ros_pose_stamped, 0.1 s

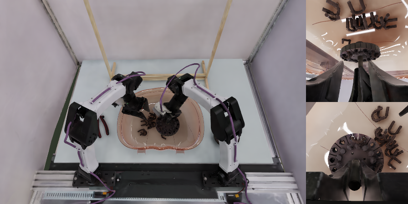R 259 -43 117, -42 51 -75, 77 64 1, 15. L 288 67 131, -9 -22 -97, 96 -30 -2, 43. Camera -160 -7 976, 52 3 -85, 1 -100 -4
right_pose: {position: {x: 0.2594, y: -0.0426, z: 0.1170}, orientation: {x: -0.394, y: -0.847, z: -0.153, w: 0.322}}
right_gripper: {position: 0.0150}
left_pose: {position: {x: 0.2881, y: 0.0670, z: 0.1309}, orientation: {x: 0.798, y: 0.590, z: -0.102, w: 0.065}}
left_gripper: {position: 0.0432}

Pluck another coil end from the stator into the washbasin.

right_pose: {position: {x: 0.2656, y: -0.0515, z: 0.0960}, orientation: {x: -0.405, y: -0.857, z: -0.124, w: 0.295}}
right_gripper: {position: 0.0000}
left_pose: {position: {x: 0.2881, y: 0.0670, z: 0.1310}, orientation: {x: 0.798, y: 0.590, z: -0.102, w: 0.065}}
left_gripper: {position: 0.0434}
